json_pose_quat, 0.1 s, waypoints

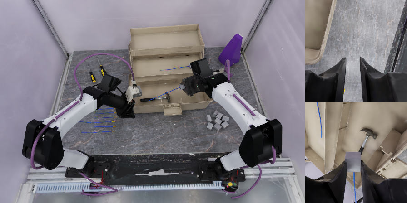R 356 -140 193, 59 10 -80, -74 -34 -58, 24. L 236 101 135, 8 -72 -69, -92 -32 23, 21. Camera -166 -18 943, 50 3 -86, 2 -100 -2
{"right": {"position": [0.356, -0.140, 0.193], "rotation": [0.216, -0.786, 0.533, -0.227], "gripper": 0.024}, "left": {"position": [0.236, 0.101, 0.135], "rotation": [0.306, 0.775, -0.495, 0.246], "gripper": 0.021}}

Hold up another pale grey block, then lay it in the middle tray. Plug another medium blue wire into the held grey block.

{"right": {"position": [0.416, -0.158, 0.213], "rotation": [0.175, -0.749, 0.594, -0.233], "gripper": 0.000}, "left": {"position": [0.205, 0.150, 0.100], "rotation": [0.270, 0.760, -0.551, 0.214], "gripper": 0.017}}
